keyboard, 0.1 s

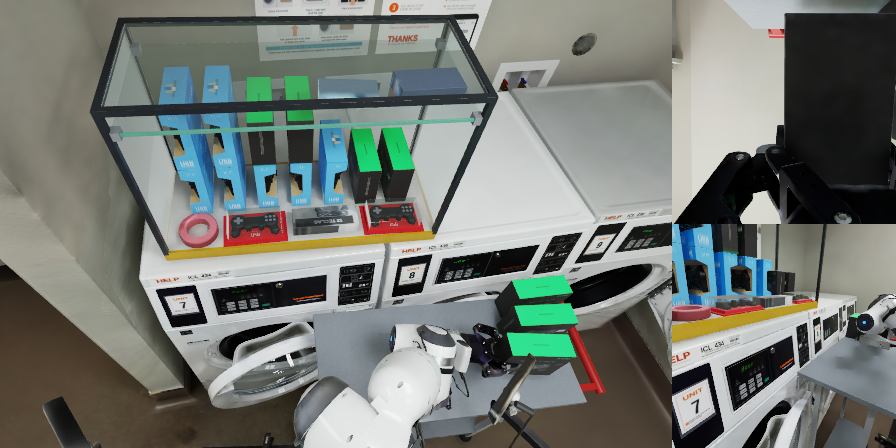R 547 1091 375, 98 21 -1, 1 4 100, 60. Camera 1028, 5 81 58, 100 -7 0

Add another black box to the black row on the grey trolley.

> d6 f4 w2 x40
